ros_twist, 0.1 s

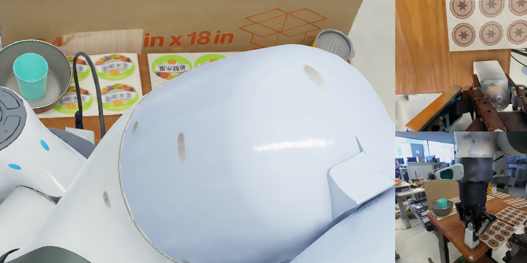R 398 267 43, 0 0 -100, -100 -5 0, 31. Camera 159 196 861, 43 -20 -88, -8 -98 19

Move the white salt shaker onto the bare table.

twist: {linear: {x: 0.000, y: -0.005, z: 0.002}, angular: {x: 0.00, y: 0.00, z: 0.00}}
gripper: {position: 0.000}
